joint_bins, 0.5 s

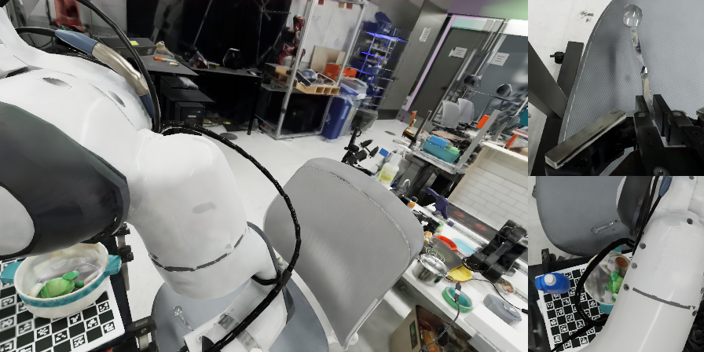R joints -27 72 1 -89 42 125 17, 488 -100 -49, -10 68 -72, 98 17 2, 13. Camera 312 -400 657, 54 69 -49, 84 -50 22

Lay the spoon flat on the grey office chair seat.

128 134 128 134 128 128 128 0
